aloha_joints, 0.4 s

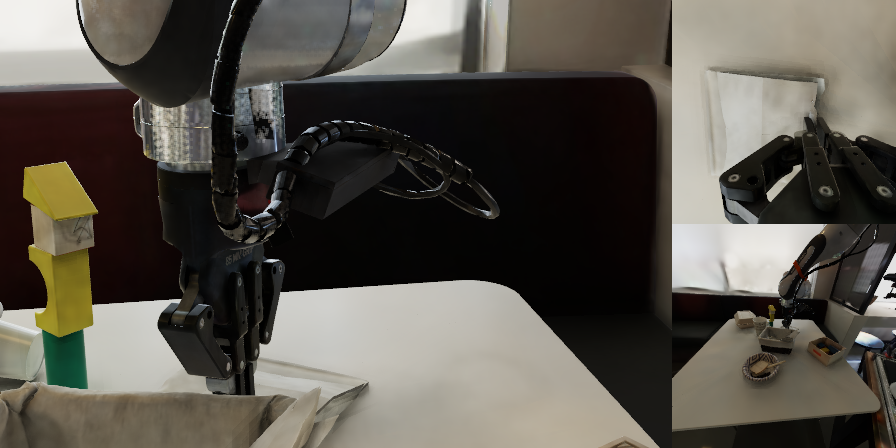R joints -13 37 -2 -105 2 138 -23, 607 -150 28, -6 3 -100, -12 99 4, 9. Camera 250 370 360, 45 -84 -31, -88 -47 0
[-0.223, 0.643, -0.028, -1.832, 0.035, 2.413, -0.399, 0.10]

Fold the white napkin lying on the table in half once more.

[-0.213, 0.656, -0.033, -1.839, 0.030, 2.466, -0.378, 0.00]
